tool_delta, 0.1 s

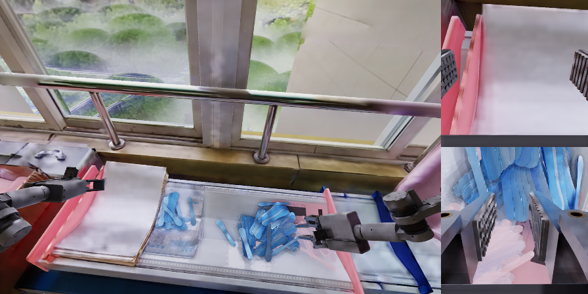R 294 686 316, -37 84 39, -23 -49 84, 26. L -421 586 437, 2 69 72, 100 1 -4, 81. Base. Camera 747, 2 69 72, 100 -3 0

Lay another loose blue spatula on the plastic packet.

R496496500500501499502 L500500500500500500500 B500500500
